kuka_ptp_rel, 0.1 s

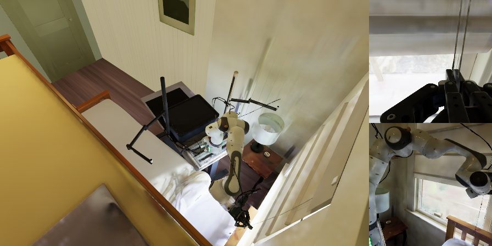R joints -8 23 -31 -102 98 126 67, 707 -335 404, 90 24 -37, 26 -97 1, 6. Camera 712 -818 1741, -53 34 -78, 54 84 0

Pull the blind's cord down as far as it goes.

PTP_REL {A1 -0.22, A2 1.05, A3 0.15, A4 -0.26, A5 1.26, A6 -0.42, A7 -1.40}
GRIP(0.0)
